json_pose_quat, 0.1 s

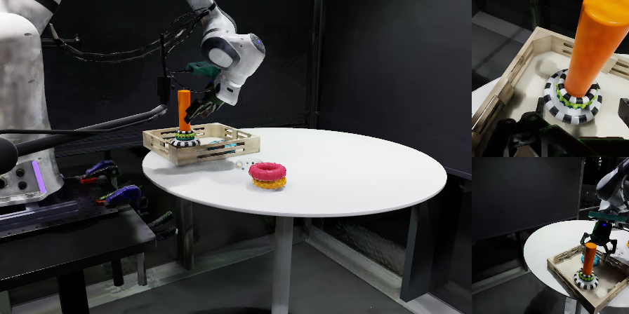R 525 214 107, -31 65 -70, 89 45 3, 84. Camera -48 -1037 359, 49 83 -27, 86 -50 0
{"arm": {"position": [0.525, 0.214, 0.107], "rotation": [0.324, -0.479, -0.787, -0.214], "gripper": 0.084}}

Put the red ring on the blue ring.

{"arm": {"position": [0.528, 0.120, 0.125], "rotation": [0.258, -0.500, -0.812, -0.156], "gripper": 0.083}}
